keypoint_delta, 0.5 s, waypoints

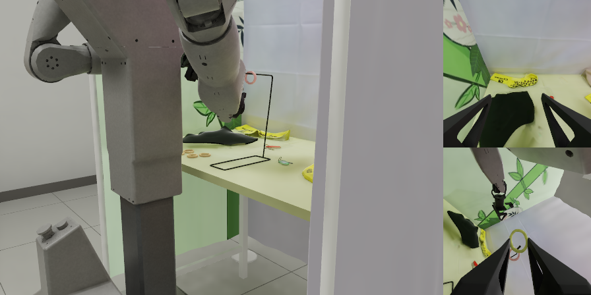R -4 40 1200, -10 -35 93, 40 -87 -28, 31. L -19 65 1618, 75 39 54, 60 -4 -80, 89. Camera 338, 0 22 98, 100 1 0

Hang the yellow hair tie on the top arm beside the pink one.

R548510537498505502501497500 L498499501
